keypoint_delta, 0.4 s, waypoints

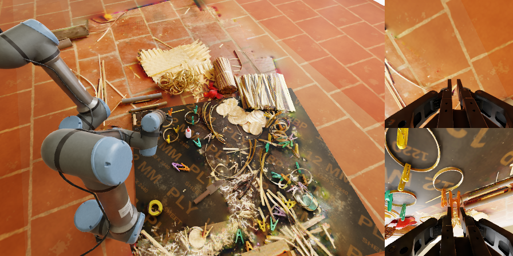R -173 937 666, 3 74 67, -96 -17 22, 17. L -1032 773 960, 0 100 0, -100 0 6, 12. Camera 1051, 0 85 52, 100 0 0

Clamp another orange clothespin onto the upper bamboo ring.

R461537498492477522525487511 L500500500504500500495500500
